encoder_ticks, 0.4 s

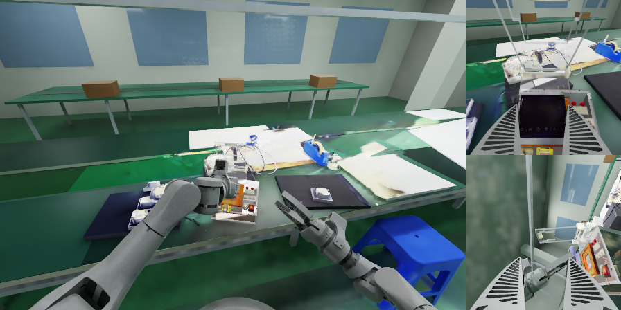R joints -71 -28 -7 -63 77 -30 70, 385 -151 212, 62 70 36, 46 5 -89, 83. L joints 54 18 30 -114 -55 54 50, 514 51 179, 82 -11 -56, -14 -99 -1, 87. Base. Camera -117 26 685, 87 0 -50, 0 -100 1
1243,1730,1966,1335,2930,1703,2848,83,2659,2258,2386,755,1418,2661,2615,87,0,0,2048

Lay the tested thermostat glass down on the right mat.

1243,1730,1966,1335,2930,1703,2848,85,2727,2280,2274,673,1356,2676,2515,80,0,0,2048
